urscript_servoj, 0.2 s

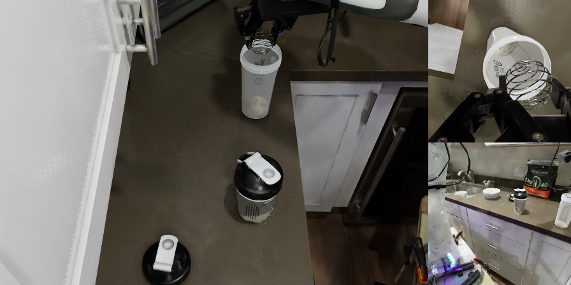R joints -26 21 -5 -80 6 106 23, 606 -336 217, 10 1 -99, 81 58 9, 51. Camera 448 437 906, 19 -56 -80, -95 -32 0
servoj([-0.4602, 0.3607, -0.0902, -1.4038, 0.1021, 1.8504, 0.4073])
rq_move(109)

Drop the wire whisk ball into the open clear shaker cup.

servoj([-0.4565, 0.3421, -0.0894, -1.4694, 0.0986, 1.9119, 0.4105])
rq_move(223)
